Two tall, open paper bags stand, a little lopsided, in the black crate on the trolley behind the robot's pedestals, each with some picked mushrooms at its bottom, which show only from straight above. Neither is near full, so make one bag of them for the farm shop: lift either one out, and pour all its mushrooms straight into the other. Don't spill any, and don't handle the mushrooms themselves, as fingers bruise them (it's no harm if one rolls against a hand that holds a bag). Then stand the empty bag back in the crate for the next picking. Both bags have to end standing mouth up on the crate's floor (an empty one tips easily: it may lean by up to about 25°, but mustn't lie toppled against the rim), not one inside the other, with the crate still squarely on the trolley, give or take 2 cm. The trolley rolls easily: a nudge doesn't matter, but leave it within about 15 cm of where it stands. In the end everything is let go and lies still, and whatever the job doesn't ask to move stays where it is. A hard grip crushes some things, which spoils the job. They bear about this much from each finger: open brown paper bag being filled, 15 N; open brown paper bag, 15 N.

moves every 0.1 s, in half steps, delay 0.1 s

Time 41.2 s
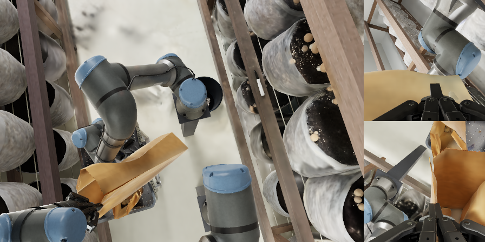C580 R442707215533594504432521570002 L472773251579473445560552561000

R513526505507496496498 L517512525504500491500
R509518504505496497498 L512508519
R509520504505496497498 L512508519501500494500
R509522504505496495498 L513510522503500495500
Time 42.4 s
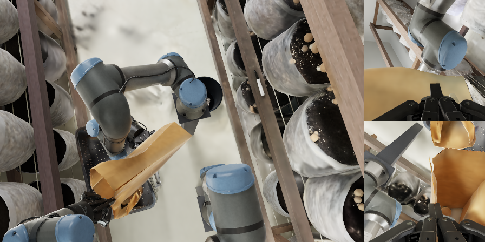C580 R448720217541590517428520566002 L480779263575466443566538564000

R513532505510494494498 L514510526504500491500
R513530505507494496498 L514510526506500491500
R513530505507494496498 L514510526506500493500
R513530505507494496498 L514510526506500491500
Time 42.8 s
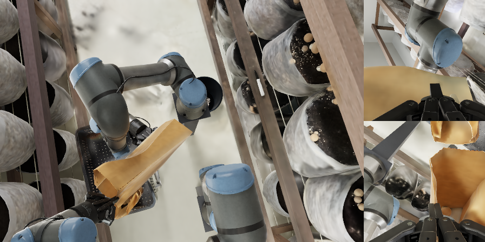C580 R450726218543587523427519565002 L482781267573464442568533566000

R513530505510494494498 L514510526504500491500
R509520504507496498498 L510508519504500493500
R508520502507498498498 L510508517503498495500
R508522502505498497498 L508508516505498495500
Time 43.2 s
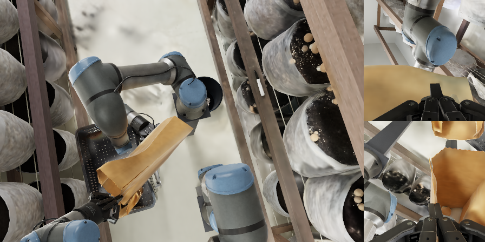C580 R452730219545585528425518564002 L484782271572463441569528567000

R512530503508496494498 L511508521506498493500
R512532503508494494498 L511508523506500493500
R512532503510494494498 L513508522506498493500
R512532503509496496498 L511508521506498493500
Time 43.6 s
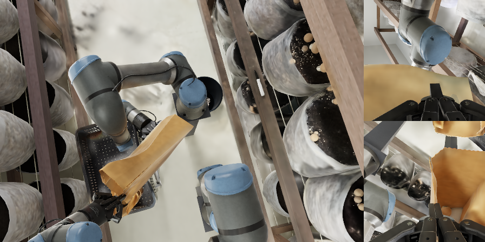C580 R454735219547582533424518563002 L486784274571462441569523568000

R510528502509496496498 L512508519506498493500
R508522502507498498498 L508506516506500493500
R506520499505498497498 L509504513505500495500
R506520499505498497498 L508504510505498495500
